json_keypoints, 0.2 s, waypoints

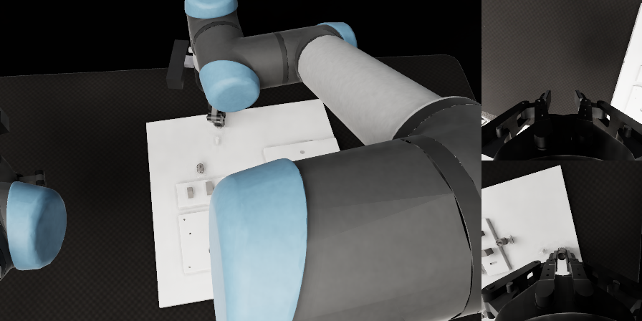R 670 30 50, 0 0 -100, 99 -10 0, 14. L 422 331 141, 0 0 -100, 28 -96 0, 42. Camera 153 -8 760, 50 0 -87, -1 -100 0
{"right": {"points": [670.1, 30.0, 169.8, 653.0, 31.8, 49.8, 687.3, 28.3, 49.8]}, "left": {"points": [422.0, 331.2, 260.9, 430.6, 301.2, 141.0, 412.9, 360.9, 140.9]}}

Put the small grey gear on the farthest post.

{"right": {"points": [669.9, 29.9, 167.7, 660.0, 31.1, 47.7, 680.2, 29.0, 47.8]}, "left": {"points": [421.9, 331.2, 260.9, 430.6, 301.2, 140.9, 412.8, 361.0, 140.9]}}
